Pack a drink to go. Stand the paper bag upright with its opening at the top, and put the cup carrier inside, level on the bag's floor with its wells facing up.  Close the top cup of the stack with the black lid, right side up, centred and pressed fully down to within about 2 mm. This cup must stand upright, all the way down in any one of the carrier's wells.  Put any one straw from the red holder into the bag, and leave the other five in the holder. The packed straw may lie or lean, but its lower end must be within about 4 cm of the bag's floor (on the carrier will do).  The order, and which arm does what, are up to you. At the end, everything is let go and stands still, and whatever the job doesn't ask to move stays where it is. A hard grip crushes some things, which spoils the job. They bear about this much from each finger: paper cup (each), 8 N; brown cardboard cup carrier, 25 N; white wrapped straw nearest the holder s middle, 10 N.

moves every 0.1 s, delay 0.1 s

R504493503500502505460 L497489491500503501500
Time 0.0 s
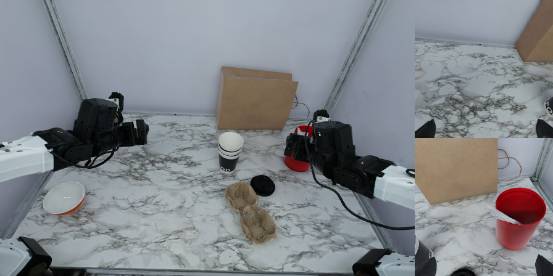C541 R579619380505542591599511490094 L449615384520546586597479489094

R508485505500504509460 L493478482499505503500
R511478508500506514472 L490466473500508504500
R509474508501506513495 L491462477502507503500
R509473512502506515500 L490456478503507503500
R509478514501506515500 L490458477501508505500
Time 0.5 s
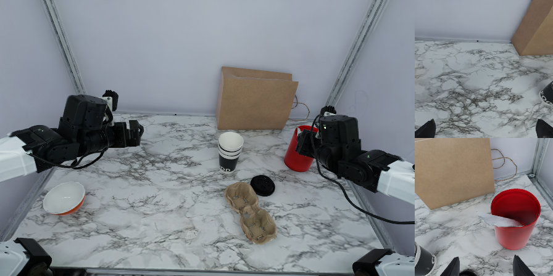C541 R582615382505544590597521485050 L447608377524548584597481483094

R514480518500507517500 L488458473500509506500
R509482515501505514500 L488463477501507505500
R508483517501505515500 L487464475501507505500
R508484520501505516500 L487466473500508506500
R512482526501506518500 L486461470500509506500
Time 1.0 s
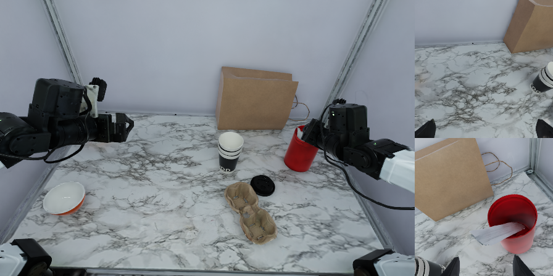C541 R587612387505546588591534476050 L444597368529551581596486474094

R510483521502505515500 L487465476501507504500
R507484522503504515500 L486465473501507504500
R506484524503504516500 L486468471500508505500
R510482531503506518500 L486463468500509506500
R509482526504505515500 L488468473501508505500
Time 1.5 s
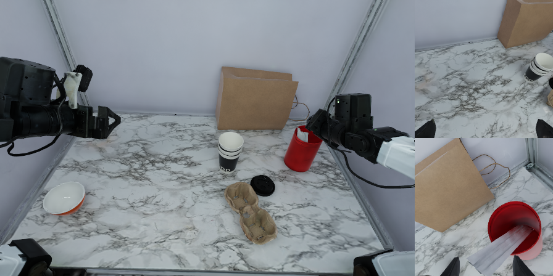C541 R593611396505549587582548469050 L440585359534552578593490466094

R507482527504505515500 L487469471501508505500
R507482528504505516500 L486471469500508506500
R509481535505506518500 L485465465500509506500
R508483528505505515500 L489471472501508505500
R507484528505505515500 L489476472499508505500
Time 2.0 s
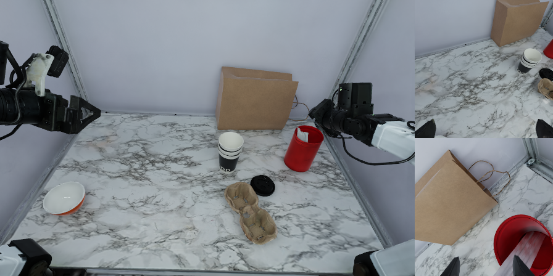C541 R597611405504551586570560462050 L436571349539551576590494457094

R505482531506504516500 L489479471498509507500
R508480538506506518500 L487470465499510506500
R507481531506505515500 L490475472500508505500
R507484535506506517500 L494490480499506504500
R507485539506506520500 L498502489498504504500
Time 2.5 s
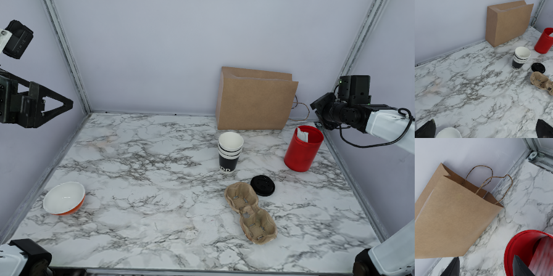C541 R600612415501552585557570457050 L432562339543552573587498450094

R507484538507506518500 L499502495499503503500
R508490540506507520500 L499498497
R507492541506508522500 L500496498
R505487536507506518500 L499496499
R507492538507508520500 L499495500
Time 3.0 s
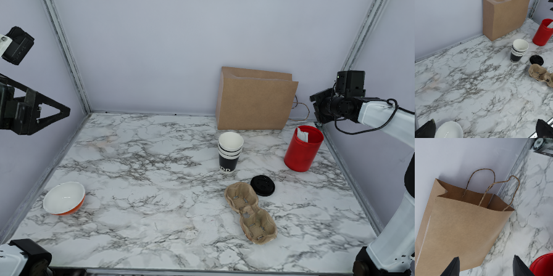C541 R603615429498552585537580452050 L432564338543555571586499448094

R506497537506508522500 L499495500
R505491532507507518500 L500496500
R504498532506507519500 L500498500
R502499528506507518500
R501497529507507518500
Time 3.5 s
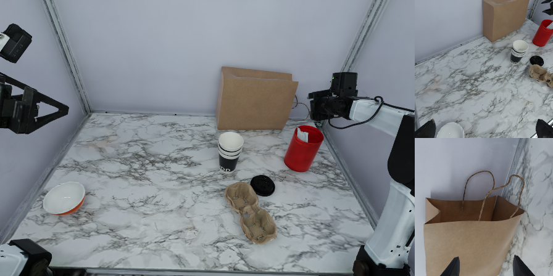C541 R604622438495553585516584449050 L431563338544555572585500448094

R500499526506507516500
R500497521506506514500
R500492518507505512500
R499489517507504510500
R499488516507503508500
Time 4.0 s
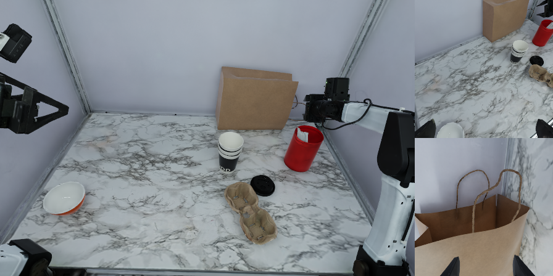C541 R604628442493553585499585447050 L431563338544555572585500448094

R499489515507503507500
R499489514507503507500
R498489514507502507500
R498490513506502506500
R498489511506501504500
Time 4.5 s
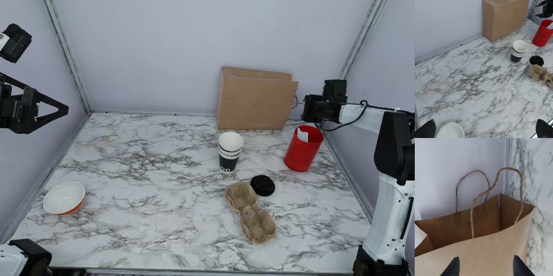C541 R603630444493551586492585448050 L431563338544555572585500448094

R499488510505501503500
R500484509506501502500
R500484509506500502500
R500484509506500501500
R500485509506500501500
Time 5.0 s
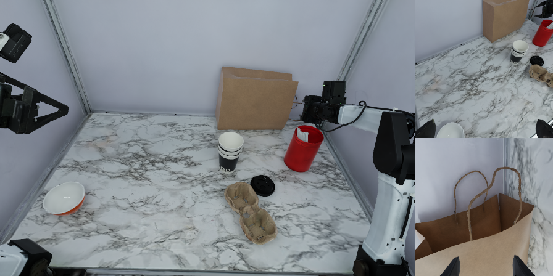C541 R603631445493551586490585449050 L431563338544554572585500448094

R499486508505500501500
R500490506504500501500
R500495503
hold
hold
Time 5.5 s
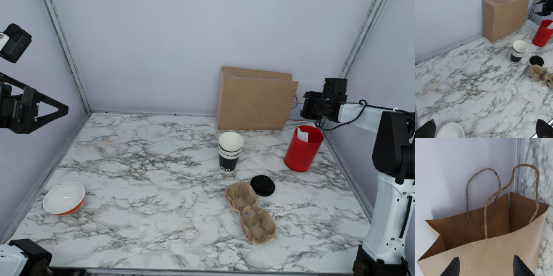C541 R603627447492546588489588453050 L431563338544554572585500448094

hold
hold
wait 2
R501507511502500500479
R501512520504501500479
R501513523505501500487
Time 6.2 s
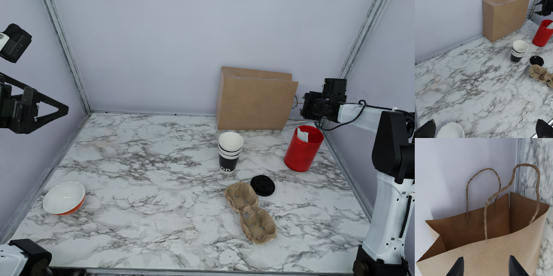C541 R603628450492545589489588454030 L431563338544554572585500448094

R501511522506501500500
R501503519507501500500
R501494519508501500500
R501493517507501500500
R502494514506501499500
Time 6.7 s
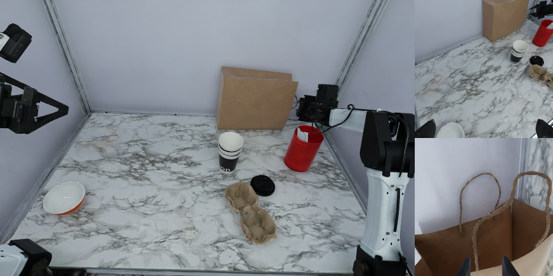C541 R603634457492541591489590458030 L431563338544554572585500448094

R502496512505501499500
R501498510504501499500
R501498510504501500500
R501498510503501500500
R501497507503501500500
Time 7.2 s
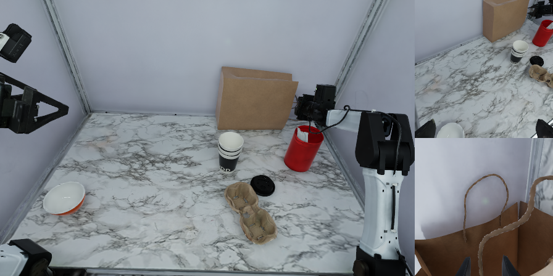C541 R603635460492538592489592461030 L431563338544554572585500448094

R501496505
R501496502502501499470
R501496501501501499470
R501496501501501499485
hold
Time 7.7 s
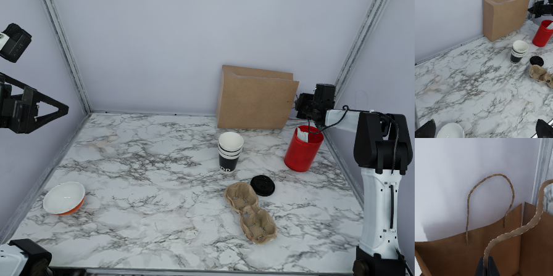C541 R603634462492536593489592463003 L431563338544554572585500448094

hold
hold
hold
hold
hold
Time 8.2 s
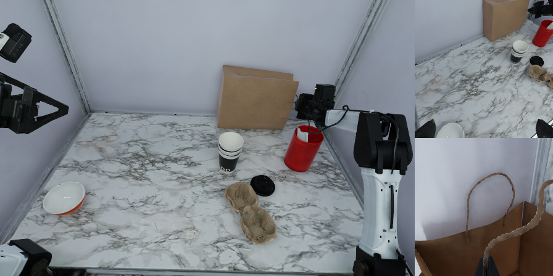C541 R604635462493537593489592463003 L431563338544554572585500448094

hold
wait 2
R491482499501500494497
R483465498501499488497
R473449498501498482497
R466438496501497478497
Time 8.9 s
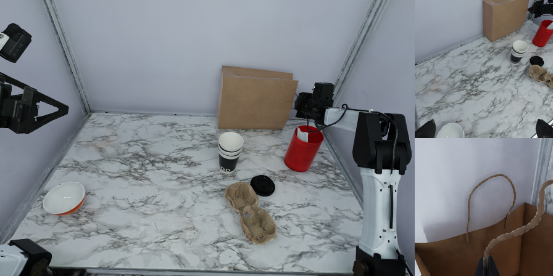C541 R601631463496537593494593463003 L431563338544554572585500448094

R464434492500496476497
R466433489500496475497
R468434485500496474497
R469436483501495473497
R469440479501494473497
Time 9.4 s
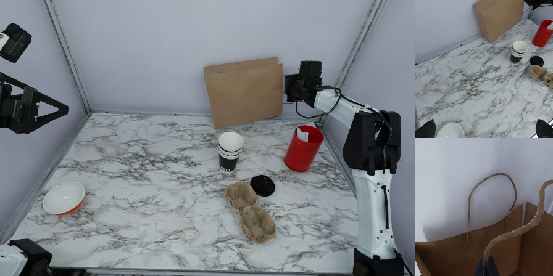C541 R585611463499536593521591465003 L431562338544554572585500448094

R468442477502493473497
R468447474502492473497
R468450472502492473497
R468455470503491474497
R470459470503491475497
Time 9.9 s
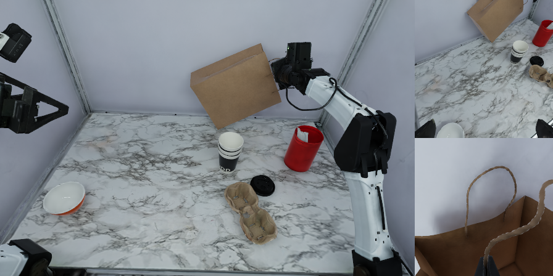C541 R569595457497533594548583472003 L431562338544554572585500448094

R479466473503493479497
R479468475503493480497
R477469475504492480497
R477470476504493482497
R472471474504492482497
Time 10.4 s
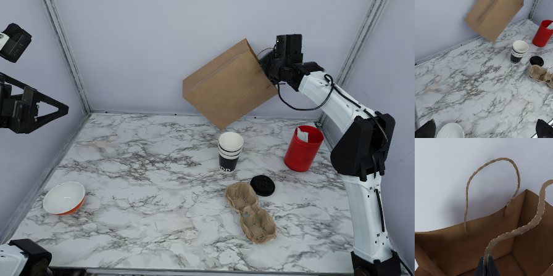C541 R556588451492530595566573482003 L431562338544554572585500448094

R470472474505492483497
R474473476505492484497
R471474476506492485497
R468473475506491486497
R471474476506492488497
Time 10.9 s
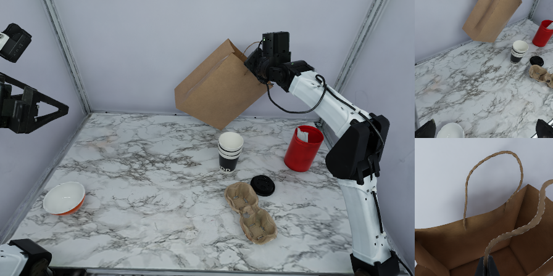C541 R542585445487529595578562492003 L431562338544554572585500448094

R468474475507492489497
R465476476508491490497
R469477478507492491497
R465478477508491492497
R463478476508491493497
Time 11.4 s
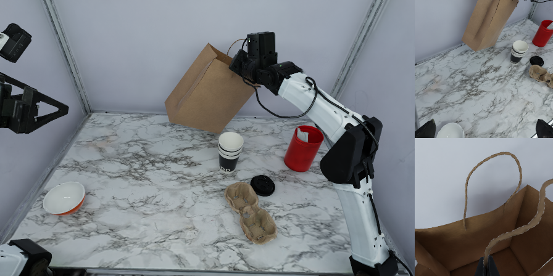C541 R528582437480527594586551504003 L431562338544554572585500448094

R467481479508492493497
R465483478508492494497
R464484478509492494497
R468486480509493495497
R465489479508492494497
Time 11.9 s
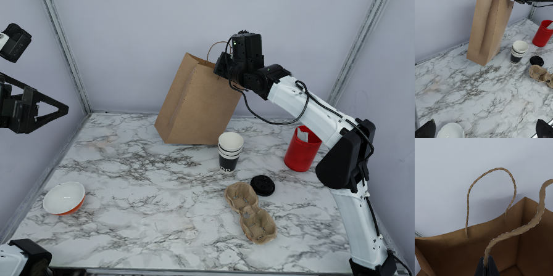C541 R513580429471523593589543516003 L431562338544554572585500448094

R465493478508492494497
R468497480507493494497
R466500477507493494497
R465502475506493494497
R469502477506493494497
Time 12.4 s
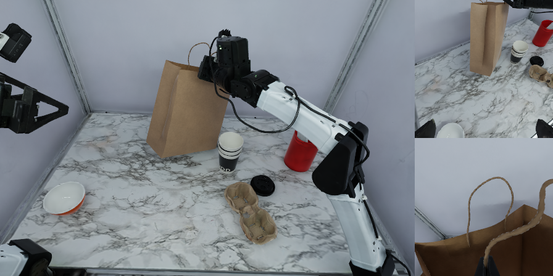C541 R500579421464519591589536528003 L431562338544554572585500448094

R468501473506493495497
R467503472506493495497
R471502473505494495497
R471500469505493496497
R470500467505492497497
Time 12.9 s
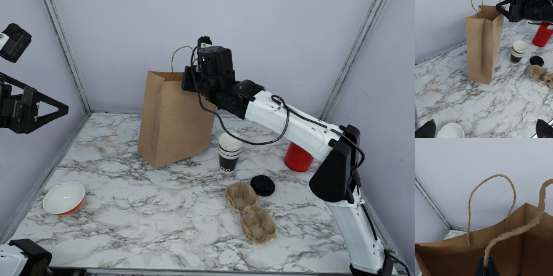C541 R487581411457517589588529537003 L431562338544554572585500448094

R475502470505493497497
R476497466506493497497
R476493462506493498497
R479491463505493499497
R478491459504492500497
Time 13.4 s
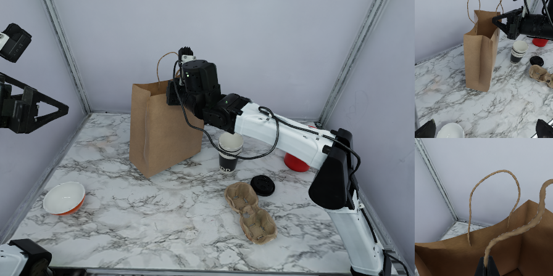C541 R477585400452516586587520545003 L431562338544554572585500448094

R479491457504492501497
R483490461504493501497
R482490458504493501497
R482491456504493502497
R485491459504493502497
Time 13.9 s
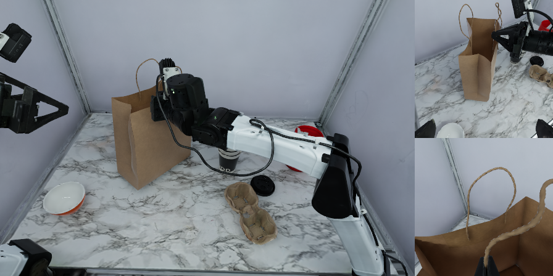C541 R468587387446514583584515552003 L431562338544554572585500448094

R485491457504493502497
R486491458504493502497
R487491461503494502497
R493490470502495503497
R495489475502496503497
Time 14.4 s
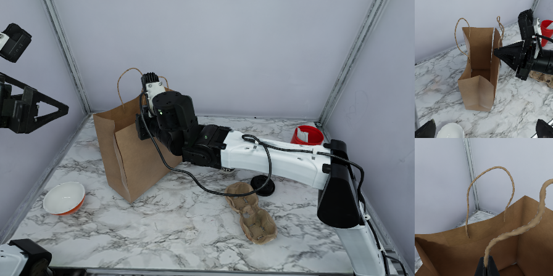C541 R460589373440512579580510559003 L431562338544554572585500448094

R497490479502496503497
R497490480501496503497
R497490478501496503497
R497490479501496503497
R499490482501497503497
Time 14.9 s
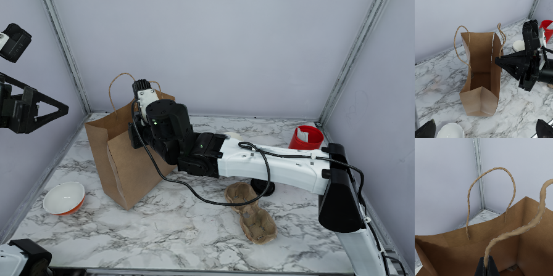C541 R457590368438511578579508561003 L431562338544554572585500448094

R500490484501497503497
R500490485500497503497
R500490485500497503497
R500490486500497504497
R502490488500498504497
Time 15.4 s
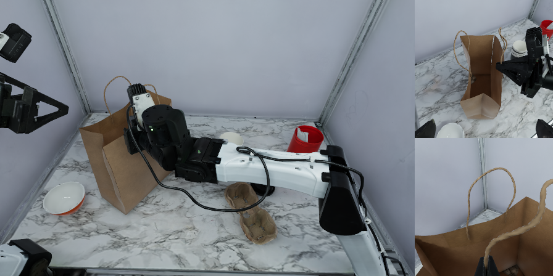C541 R456590364437511577578507563003 L431562338544554572585500448094

R503490491500498504497
R504490493500498503497
R504490493499498503497
R504490492499498503497
R503490493499498503497
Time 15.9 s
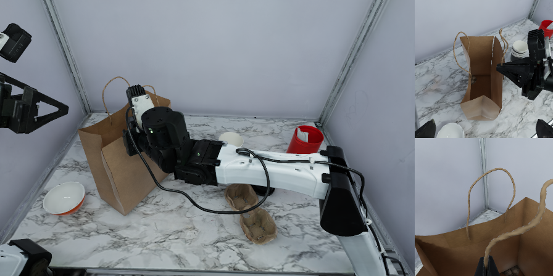C541 R456590364437510577578508563003 L431562338544554572585500448094

R502490495500499503497
R501491497
R501495500
R501498501
hold
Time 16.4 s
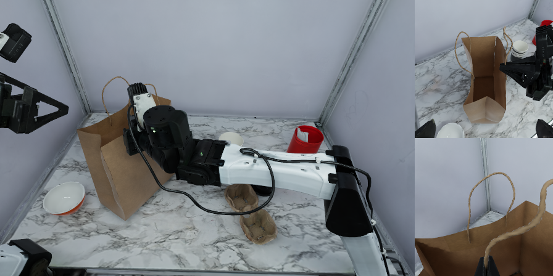C541 R457588362436509576577510563003 L431562338544554572585500448094

hold
hold
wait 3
R503500499504500506497
R506499497508500513497
R508498496512500519497
